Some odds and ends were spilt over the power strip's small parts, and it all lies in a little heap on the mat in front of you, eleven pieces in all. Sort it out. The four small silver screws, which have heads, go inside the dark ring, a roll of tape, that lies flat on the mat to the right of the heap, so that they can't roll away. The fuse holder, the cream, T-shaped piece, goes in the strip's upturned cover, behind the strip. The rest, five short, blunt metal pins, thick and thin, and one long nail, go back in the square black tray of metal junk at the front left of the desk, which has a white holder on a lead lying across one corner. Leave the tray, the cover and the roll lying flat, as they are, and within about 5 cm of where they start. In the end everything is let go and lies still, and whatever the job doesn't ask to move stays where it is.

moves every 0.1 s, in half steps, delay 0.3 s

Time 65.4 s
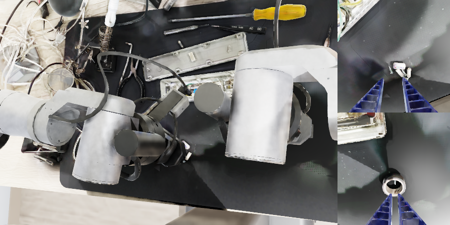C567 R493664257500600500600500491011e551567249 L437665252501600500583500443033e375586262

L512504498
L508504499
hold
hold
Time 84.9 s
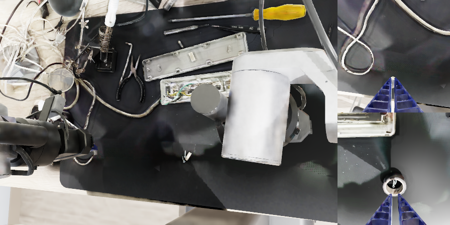C567 R492664257500600500600500503011e551570248 L385659250500600500598499519007e330556236

L430500507
L429502509
L428504512
L429506516
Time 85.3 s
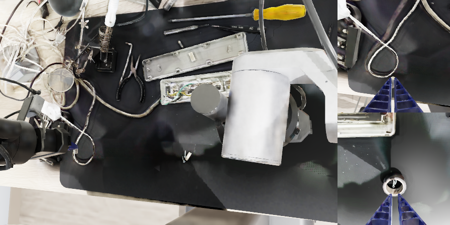C567 R492664257500600500600500503011e551570248 L371658251501600500598499518007e327545230

L430506517
L430510517
L430516517
L441528514
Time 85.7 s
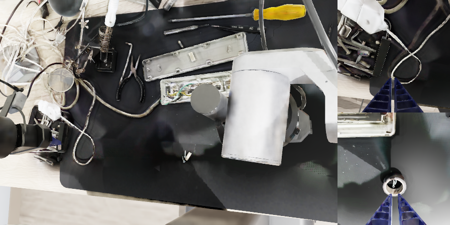C567 R492664257500600500600500503011e551570248 L357659253501600500598499518007e326539226

L453536512
L476526504
L490520501
L499526498
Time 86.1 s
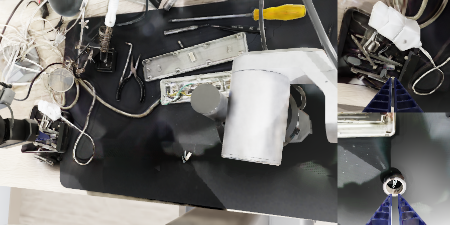C567 R492664257500600500600500503011e551570248 L345663257500600500598500519007e326539226

L499518498500500500514
L497508499500500500509
L499494498
L501486497
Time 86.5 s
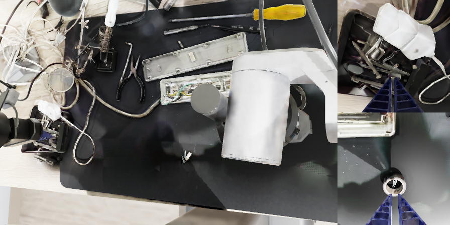C567 R492664257500600500600500503011e551570248 L343668258500600500598500519008e326543227

L501464497
L501448502
L501466504
L501490502
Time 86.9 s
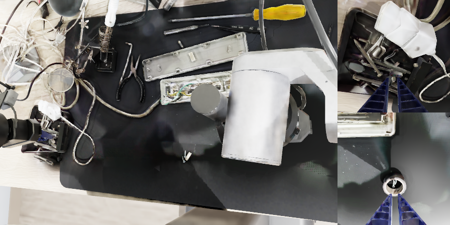C567 R492664257500600500600500503011e551570248 L343666257500600500598500519016e326541226

hold
hold
hold
L523498494500506500500
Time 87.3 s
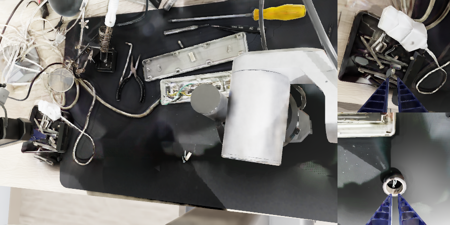C567 R492664257500600500600500503011e551570248 L343660257500600500598500519016e326537225

L546496487500510500500
L566494482499514498500
L568492483499514498500
L571492484499514498500
L569494485499514498500
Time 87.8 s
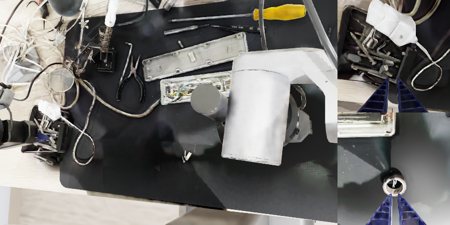C567 R492664257500600500600500503011e551570248 L348660255500600500599500515016e326537225

L570496487499514498500
L570498487500514500500
L571498491502514499500
L571500491501514497500
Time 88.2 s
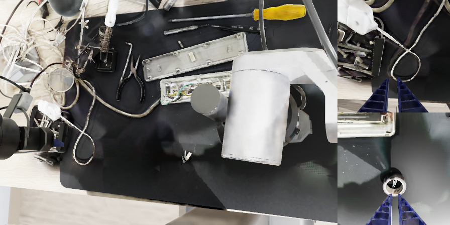C567 R492664257500600500600500503011e551570248 L362659252500600500600500505016e326541228

L570502493499514498500
L568504496500514500500
L569504498502514499500
L568506496500514500500e525568525
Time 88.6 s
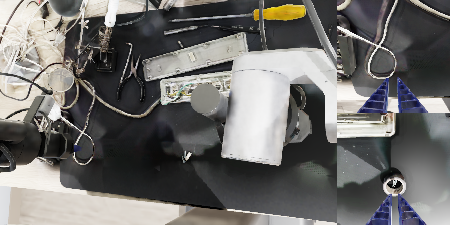C567 R492664257500600500600500503011e551570248 L376659250500600500600500496016e328550232

L568506496500514500500e532570525
L569506498501512497500
L567506498499512498500
L564508497500514500500
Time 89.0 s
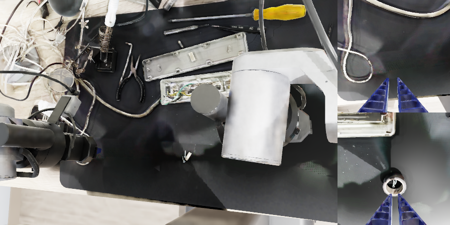C567 R492664257500600500600500503011e551570248 L390660249500600500599500485016e333562239

L565508499500514500500
L566508497500512500500
L565508499500512500500
L565508499500512500500
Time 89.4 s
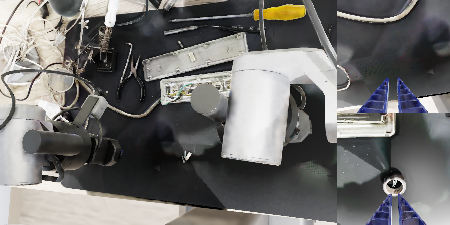C567 R492664257500600500600500503011e551570248 L404661248501600500597499476016e342574246

L565508499503512501500e565540522
L564508497503514501500
L564508497500514500500
L561506500500512500500
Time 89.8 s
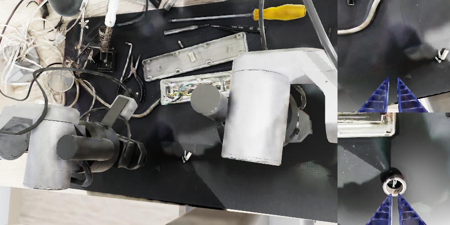C567 R492664257500600500600500503011e551570248 L418663247501600500594499467016e355583252

L536504500500506500500
L530504500500506500500
L534506499501508502500e542494524
L535504499500506500500e542490526
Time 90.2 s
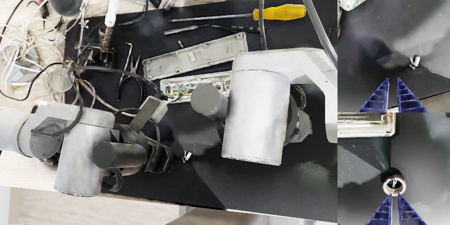C567 R492664257500600500600500503011e551570248 L431664247501600500591499459016e368589257

L526504502500506500500
L522504501
L519502500
L515502499
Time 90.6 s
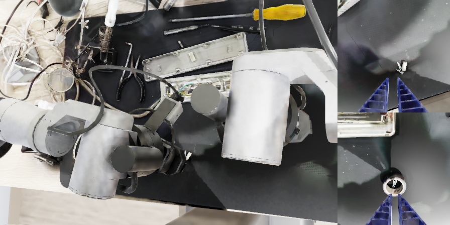C567 R492664257500600500600500503011e551570248 L437665246501600500589499455016e375589260

L511502501e518488515
L511502501e518484517
L514500504
L513502500
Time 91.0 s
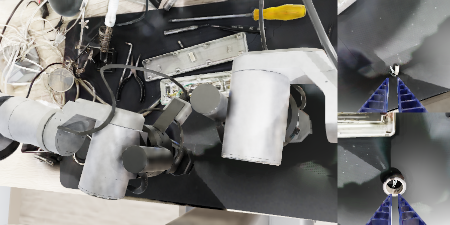C567 R492664257500600500600500503011e551570248 L440666246501600500589499454016e379589261

L508502499
hold
Le504492507
Le504492507
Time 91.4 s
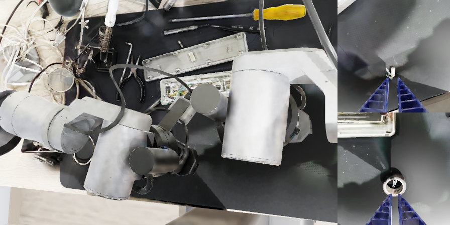C567 R492664257500600500600500503011e551570248 L443666246501600500589499454016e381588263

hold
hold
hold
L501510502500508500500
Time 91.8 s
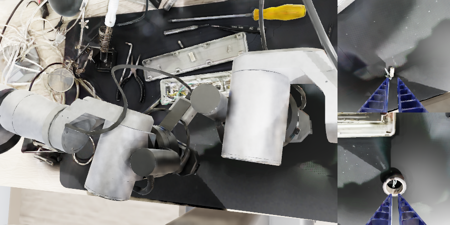C567 R492664257500600500600500503011e551570248 L443666246501600500589499454016e382587263

L503520503500514500500
L503520501500508500500
L502518499
L499516498
L499514498
